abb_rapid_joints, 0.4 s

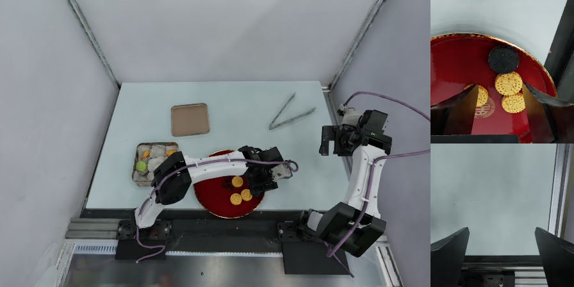R joints -28 69 67 -57 -15 -23, 254 -399 201, 56 0 -83, 1 -100 0, 85. L joints -69 124 102 -50 5 11, 164 -126 71, 5 -33 -94, -98 -18 2, 58. Camera -169 6 959, 51 3 -86, 2 -100 -2
T_ROB_R: MoveAbsJ [-27.6,68.9,67.1,-57.2,-15.3,-23.0], vmax, fine, tool0;
T_ROB_R: g_MoveTo 85.0;
T_ROB_L: MoveAbsJ [-69.0,123.7,101.9,-49.5,4.7,10.6], vmax, fine, tool0;
T_ROB_L: g_MoveTo 57.7;

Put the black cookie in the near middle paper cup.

T_ROB_L: MoveAbsJ [-70.4,127.3,101.1,-44.2,2.6,7.7], vmax, fine, tool0;
T_ROB_L: g_MoveTo 57.1;
